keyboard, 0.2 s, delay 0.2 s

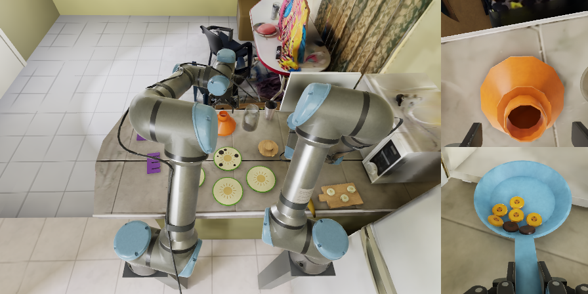R 530 939 713, 71 66 23, 35 -6 -94, 25. L 27 883 832, 0 100 0, 99 0 -15, 87. Camera 997, 1 82 57, 100 -1 0

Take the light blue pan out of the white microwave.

R> a63 s6 q2 j5 x25
